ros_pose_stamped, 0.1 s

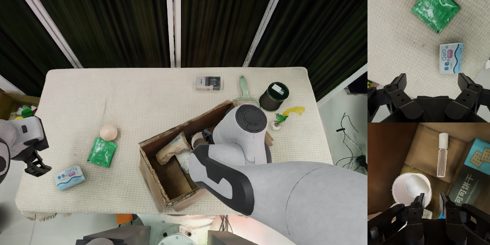R 388 -112 98, 6 11 -99, -56 -82 -12, 26. L 308 436 152, 0 0 -100, -86 -50 0, 85. Camera 175 -14 869, 36 2 -93, 6 -100 0
right_pose: {position: {x: 0.3877, y: -0.1118, z: 0.0978}, orientation: {x: -0.954, y: 0.292, z: -0.014, w: 0.061}}
right_gripper: {position: 0.0259}
left_pose: {position: {x: 0.3077, y: 0.4363, z: 0.1525}, orientation: {x: 0.867, y: -0.499, z: 0.001, w: 0.002}}
left_gripper: {position: 0.0849}

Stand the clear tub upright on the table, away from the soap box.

right_pose: {position: {x: 0.3916, y: -0.1073, z: 0.0721}, orientation: {x: -0.954, y: 0.292, z: -0.015, w: 0.062}}
left_pose: {position: {x: 0.3078, y: 0.4363, z: 0.1525}, orientation: {x: 0.866, y: -0.499, z: 0.001, w: 0.002}}
left_gripper: {position: 0.0850}
